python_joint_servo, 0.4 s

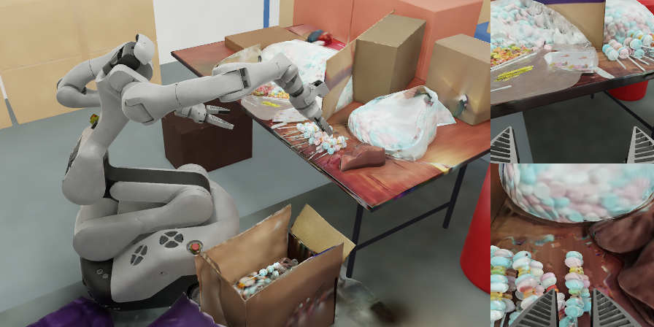R joints 66 -27 -118 -86 144 -35 -40, 690 -23 710, 56 15 -82, 33 -94 5, 35. L joints 127 -4 -9 -163 -5 17 -6, 341 267 625, 93 2 -35, 1 -100 -2, 119. Camera 165 -1605 1674, 11 82 -56, 99 -13 0
right.servo_j([1.152, -0.473, -2.054, -1.505, 2.517, -0.606, -0.696])
right.gripper.move(0.035)
left.servo_j([2.222, -0.063, -0.158, -2.850, -0.083, 0.290, -0.105])
left.gripper.move(0.119)

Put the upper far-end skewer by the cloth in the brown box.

right.servo_j([1.101, -0.456, -2.029, -1.462, 2.478, -0.613, -0.690])
right.gripper.move(0.036)
